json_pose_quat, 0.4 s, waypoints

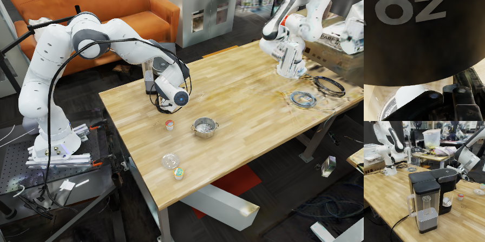R 608 156 124, 12 82 -57, 99 -15 0, 6. Camera 308 -910 1029, 22 66 -72, 95 -32 -1
{"arm": {"position": [0.608, 0.156, 0.124], "rotation": [0.305, -0.670, -0.577, -0.352], "gripper": 0.006}}

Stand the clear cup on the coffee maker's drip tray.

{"arm": {"position": [0.608, 0.155, 0.122], "rotation": [0.301, -0.671, -0.580, -0.350], "gripper": 0.039}}
